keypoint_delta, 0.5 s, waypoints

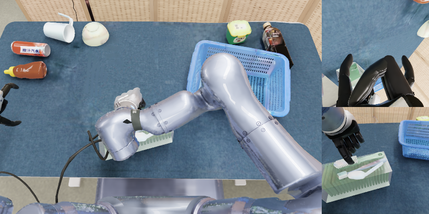R -92 675 303, -18 92 -34, -28 28 92, 25, tips -28 98 110, -49 118 133, -46 76 90, -56 72 72, -63 75 50. L -448 637 339, 52 75 41, -7 -45 89, 96, tips 30 74 132, 43 155 136, 39 78 82, 46 78 64, 56 80 46. Camera 795, 0 88 47, 100 0 0

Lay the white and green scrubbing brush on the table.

R542478532497503511503497493t500500500
